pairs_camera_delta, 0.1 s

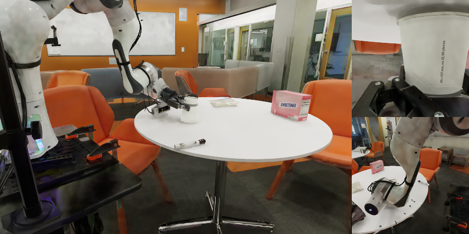R 79 -45 1010, 81 42 -42, 54 -23 81, 73. Camera 328, 0 -95 -30

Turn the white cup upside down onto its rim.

position x=-2 y=+2 z=+1 rotation rx=+0.9 ry=+0.6 rz=-0.6 grip=-1
